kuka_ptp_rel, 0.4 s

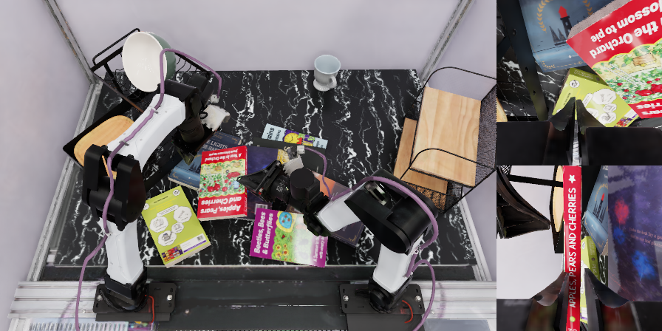R joints 43 104 30 62 -7 74, 286 35 108, 63 75 -21, 7 -32 -95, 15. L joints -23 113 99 -72 0 17, 339 181 130, 9 -4 -100, -63 -77 -3, 0. Camera -172 10 975, 50 1 -86, 1 -100 -1

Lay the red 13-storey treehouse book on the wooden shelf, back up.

R: PTP_REL {A1 0.27, A2 0.14, A3 0.13, A4 0.07, A5 0.29, A6 0.11}
R: GRIP(0.4)
L: PTP_REL {A1 0.19, A2 -0.08, A3 -0.36, A4 0.10, A5 0.24, A6 0.17}
